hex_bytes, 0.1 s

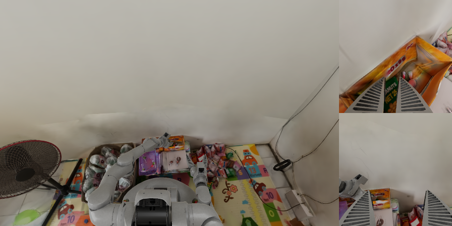R 182 1102 534, 1 36 93, 100 -1 -1, 119. L 9 1390 814, 39 78 50, 77 2 -64, 28. Camera 1653, 0 77 64, 100 0 0

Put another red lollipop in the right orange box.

80080080080080080002C82F7D67DD80D80C807BFF
